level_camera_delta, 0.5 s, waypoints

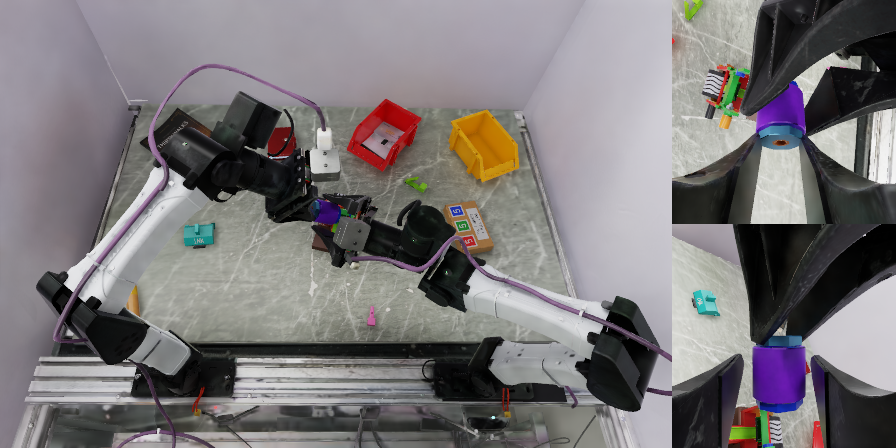R -2 664 424, -92 -2 38, 29 -69 67, 58. L -23 645 425, 76 64 11, 7 9 -99, 32. Camera 953, 3 85 52, 100 -3 0

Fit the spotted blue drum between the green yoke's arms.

R499499500500500500460 L500501500500500500468
